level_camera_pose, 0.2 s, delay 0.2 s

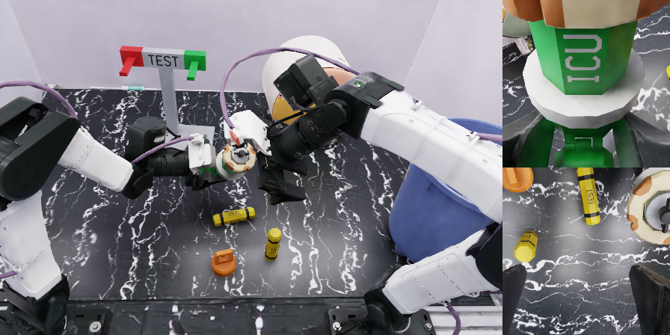R 61 501 456, -58 81 12, -12 -23 97, 87. L -29 611 579, 95 19 24, 12 47 -87, 46. Camera 708, 4 72 69, 100 -6 0
R515625364442581512488477597087 L493653395595519524512547413046

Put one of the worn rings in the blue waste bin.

R509623380424560523486449585087 L493653395595519524512547413035
